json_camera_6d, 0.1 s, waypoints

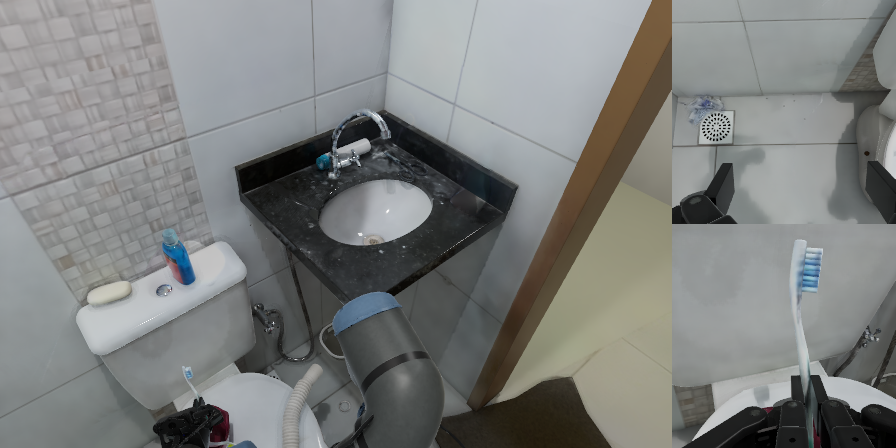R -331 436 1040, -17 -24 95, 94 -32 9, 8. L -585 439 656, -29 39 87, 80 -40 45, 87. Camera 701, 1 -74 -68
{"right": {"position": [-0.331, 0.436, 1.040], "rotation": [-0.288, -0.913, -0.287, 0.942, -0.325, 0.088], "gripper": 0.008}, "left": {"position": [-0.585, 0.439, 0.656], "rotation": [-0.521, -0.831, 0.197, 0.802, -0.397, 0.446], "gripper": 0.087}}

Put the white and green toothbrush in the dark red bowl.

{"right": {"position": [-0.329, 0.450, 1.048], "rotation": [-0.291, -0.913, -0.285, 0.941, -0.327, 0.085], "gripper": 0.000}, "left": {"position": [-0.585, 0.439, 0.656], "rotation": [-0.521, -0.831, 0.197, 0.802, -0.397, 0.446], "gripper": 0.088}}
